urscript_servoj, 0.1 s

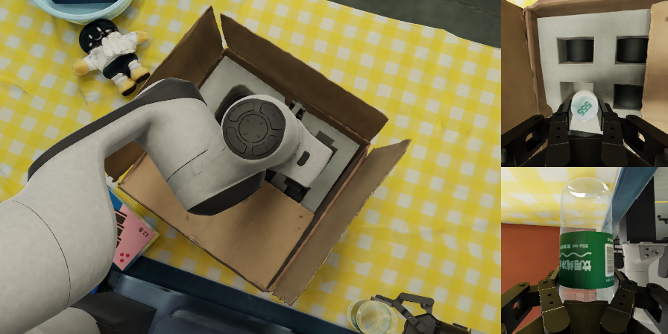R joints -2 21 -40 -149 51 88 -42, 256 -275 109, 1 95 -31, -100 1 1, 56. L joints -58 -2 29 -137 9 150 24, 482 -11 216, 25 -7 -97, -93 25 -26, 30. Camera 248 -42 1102, 19 7 -98, 35 -94 0
servoj([-0.0427, 0.3643, -0.7049, -2.5999, 0.8870, 1.5391, -0.7321]) # right
rq_move(88) # right
servoj([-1.0165, -0.0340, 0.5086, -2.3986, 0.1589, 2.6219, 0.4176]) # left
rq_move(164) # left

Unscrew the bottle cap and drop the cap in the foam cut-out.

rq_move(208) # right
servoj([-1.0097, 0.0304, 0.5163, -2.3700, 0.1184, 2.6619, 0.4434]) # left
rq_move(255) # left
